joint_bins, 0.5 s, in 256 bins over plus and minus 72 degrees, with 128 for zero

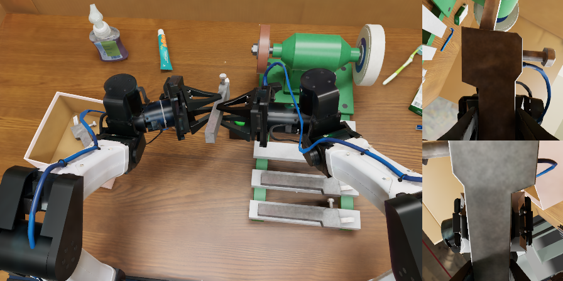R joints 20 96 50 29 -62 103, 335 34 232, 12 99 -11, -44 -5 -90, 24. L joints -7 96 44 39 65 -104, 366 47 217, 29 -95 -8, 44 6 90, 27. Camera -4 2 846, 42 7 -91, 5 -100 -6

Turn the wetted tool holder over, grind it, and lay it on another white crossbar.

127 128 129 127 128 126 0 134 124 133 102 131 142 127
